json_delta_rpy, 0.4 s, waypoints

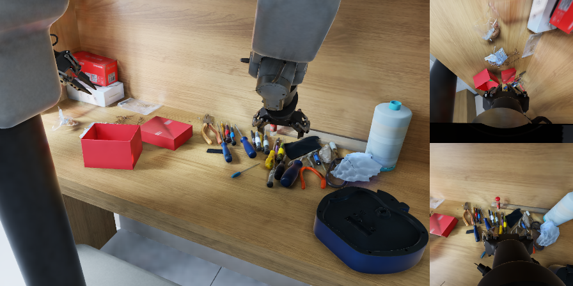R 393 -428 88, 59 11 -80, 19 -98 0, 84. L 297 80 149, 23 -73 -64, 93 -4 38, 20. Camera -392 -636 541, 77 38 -51, 44 -90 0

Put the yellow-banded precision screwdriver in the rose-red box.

{"right": {"position": {"x": 46.5, "y": 7.4, "z": -40.4}, "rotation": {"roll": -1.4, "pitch": 7.1, "yaw": 0.8}, "grip": 0.64}, "left": {"position": {"x": 0.5, "y": 0.3, "z": -0.1}, "rotation": {"roll": 0.0, "pitch": 0.0, "yaw": 0.1}, "grip": 0.23}}
